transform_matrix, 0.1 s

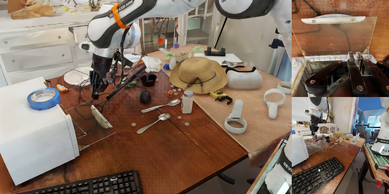R 694 198 176, 6 32 -95, -97 25 2, 12. Camera 4 642 694, 57 -61 -55, -73 -68 0
matrix: -0.245 -0.968 0.062 0.694 -0.914 0.252 0.317 0.198 -0.323 0.021 -0.946 0.176; gripper: 0.012

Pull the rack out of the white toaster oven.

matrix: -0.206 -0.976 0.068 0.708 -0.916 0.217 0.337 0.207 -0.343 0.007 -0.939 0.174
